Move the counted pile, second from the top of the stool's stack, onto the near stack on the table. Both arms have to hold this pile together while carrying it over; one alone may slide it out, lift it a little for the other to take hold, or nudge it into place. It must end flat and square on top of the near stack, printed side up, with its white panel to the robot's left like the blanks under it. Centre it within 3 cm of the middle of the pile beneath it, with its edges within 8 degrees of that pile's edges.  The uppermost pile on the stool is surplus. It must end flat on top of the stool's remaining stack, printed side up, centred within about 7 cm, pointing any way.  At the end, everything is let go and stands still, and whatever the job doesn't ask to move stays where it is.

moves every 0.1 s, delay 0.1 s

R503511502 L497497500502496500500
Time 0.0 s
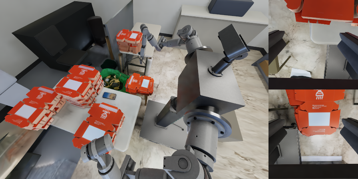C558 R523696474497600499529501596076e573662496 L453693248497600502529499596075e484664210

R509524503502500499500 L492492498503492501500
R516545508504500498491 L488487497506485502500e495489482
R521561511504500497491e548513509 L484483497508479503500e495487476
R525567511505500496488e549512507 L482481496509478503500
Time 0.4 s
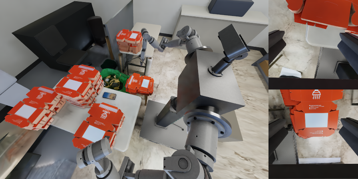C558 R526709477498600503529498596070e583665497 L450690248495600508511493599075e484662207

R524567512505500497500 L482481497509478502500
R524566511504500498492 L482482497509478502500e498491484
R524566511505500497494 L482482497509478503500e499490479
R524566511505500497491 L483481495508478503500
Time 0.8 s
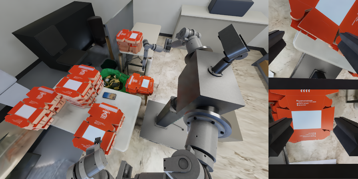C558 R534737484501599511529489595058e601670498 L444684247488598519478479595075e483660203

R523565510504500498495 L483481496509478502500
R524566510504500497492 L482482496509478502500e500495490
R524566509505500497495 L482482497509477503500e500494488
R522558508504500498492 L484483496508480503500
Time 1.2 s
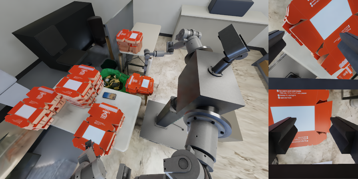C558 R542765490504598519528481594047e610675493 L437677247478594526448466579075e483659200

R520551506503500498500 L486484496507483502500
R514535503 L490488497504488502500
R510521500501500499500 L493492498502493502500e500495491
R507510499 L496495498502497501500e500495490
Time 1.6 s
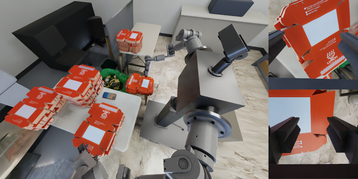C558 R548784494506597524528476593041e614678489 L432673246470591528433459562075e483659199

R504504497 L498496497
R503502497 L499496498
R503501497 L498497498
R504501497 L498497498
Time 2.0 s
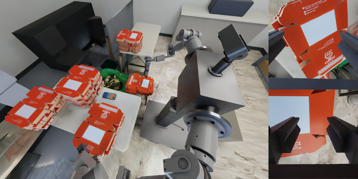C558 R549785494506597524527475593041e614678488 L432672246470591529433458561075e483658198

R504502497 L498496499
R502501498 L499498499
R502500499
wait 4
R502500508
R504501516
R507503531
R509505544
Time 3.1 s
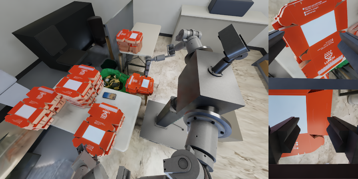C558 R550786498506597523527476593041e615677490 L432672245469591528433458561075e483658197

R510509547
R510513545
R509520542
R508525540
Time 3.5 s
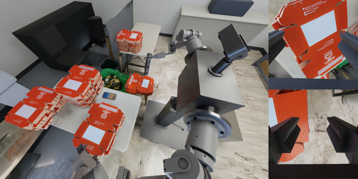C558 R555791517507597524527475593041e616673495 L432672245469591528433458561075e483658197

R507533529
R503540519
R500537506
R497530498
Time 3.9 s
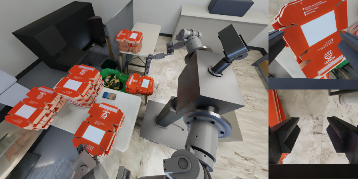C558 R558806530507597524527475593041e611675493 L432672245469591528433458561075e483658197

R497520496
R498512496
R498505494
R497501490
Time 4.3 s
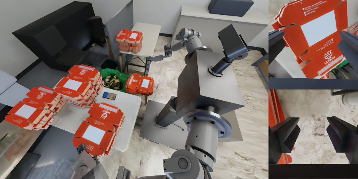C558 R557814528507597524528475593041e605678488 L432672245469591528433458561075e483658197

R493499486
R490499482
R488499481
R486499480
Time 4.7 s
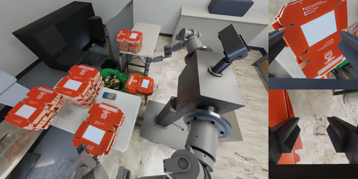C558 R555813523508597524528474593041e604679486 L432672245469591528433458561075e483658197

R485500480
R485500480
R485500480
R485500480
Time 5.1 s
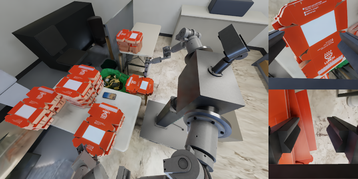C558 R549813515508597524527474593041e601681483 L432672245469591528433458561075e483658197

R485499480
R485500480
R489500485
R492500490
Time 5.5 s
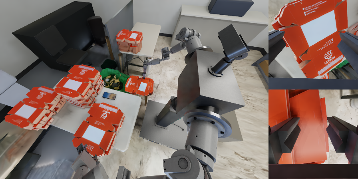C558 R544813507508597524527474593041e597682480 L432672245469591528433458561075e483658197

R496490496
R499480500
R500473486499491500507
R499468469498481500507
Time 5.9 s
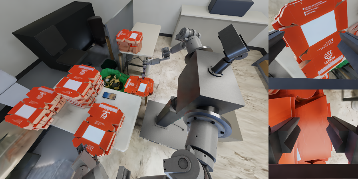C558 R540807503505597524525476594041e599682480 L432672245469591528433458561075e483658197

R503475457498482499514
R502483447498485499511
R501488446499485499515
R500492443498486500509
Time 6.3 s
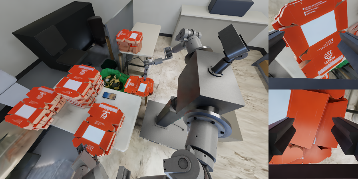C558 R540797484501598522500478598056e607682482 L432672245469591528433458561075e483658197

R500495443498485500508
R501497443498483499500
R500499442498482499500
R500500442498481500500
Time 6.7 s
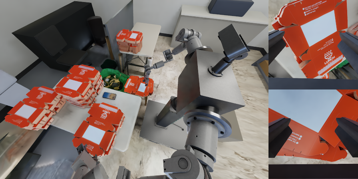C558 R542796459497598519476481595064e608685475 L432672245469591528433458561075e483658197

R500501442498481500500
R500502442498481500500
R499502448498484500500
R499502455498486500500
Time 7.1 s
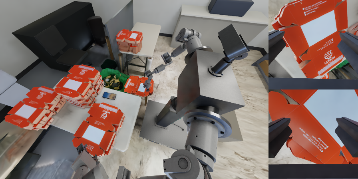C558 R542796435493599515450484585064e605689467 L432672245469591528433458561075e483658197

R499501469498490500500
R500501481499494500500
R500501492
hold
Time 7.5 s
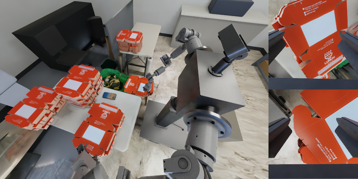C558 R542797423491599512439485578064e603690462 L432672245469591528433458561075e483658197

hold
hold
R507501493
R514502486
R524507476500502500500
